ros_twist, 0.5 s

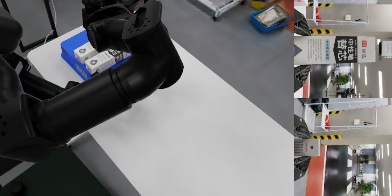R 580 13 463, 98 10 -17, 10 -100 -1, 34. L 525 10 138, 99 2 10, 2 -100 1, 55. Camera -43 -610 1064, 42 43 -80, 72 -69 1

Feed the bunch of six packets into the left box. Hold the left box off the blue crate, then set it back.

right_twist: {linear: {x: -0.011, y: -0.003, z: -0.067}, angular: {x: 0.00, y: 0.00, z: 0.00}}
right_gripper: {position: 0.022}
left_twist: {linear: {x: 0.000, y: 0.001, z: 0.000}, angular: {x: 0.00, y: 0.00, z: 0.00}}
left_gripper: {position: 0.048}
